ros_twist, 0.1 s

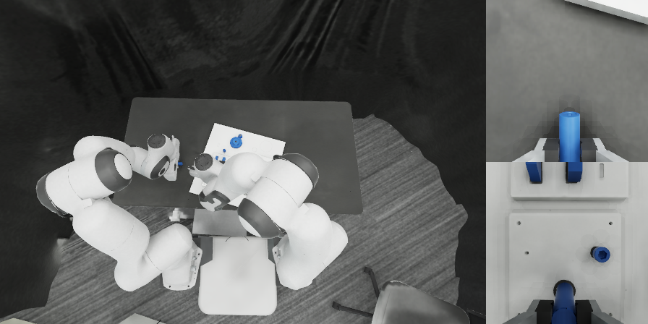R 315 106 55, 0 0 -100, -31 -95 0, 16. L 415 297 17, 0 0 -100, -100 2 0, 14. Camera 39 -43 1177, 31 1 -95, -2 -100 -1

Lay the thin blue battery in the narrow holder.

right_twist: {linear: {x: 0.003, y: -0.005, z: -0.010}, angular: {x: 0.00, y: 0.00, z: 0.00}}
right_gripper: {position: 0.000}
left_twist: {linear: {x: 0.000, y: 0.000, z: 0.000}, angular: {x: 0.00, y: 0.00, z: 0.00}}
left_gripper: {position: 0.000}
